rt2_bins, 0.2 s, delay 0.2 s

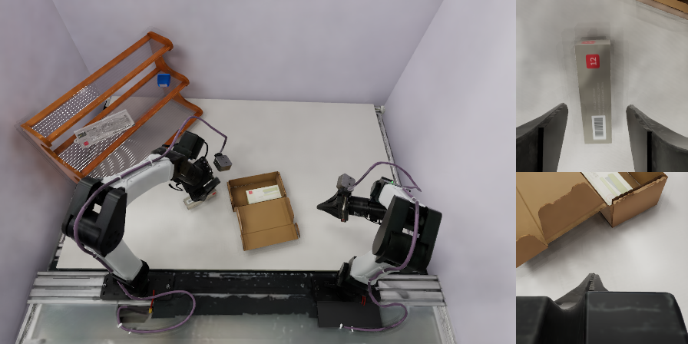R 233 -237 86, 30 91 -29, 95 -31 0, 0. L 294 147 58, 22 -36 -91, -85 -53 0, 55. Camera -184 1 969, 52 -4 -85, 0 -100 5

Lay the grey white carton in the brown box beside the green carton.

0 128 128 128 128 128 128 255 128 128 129 129 128 128 131
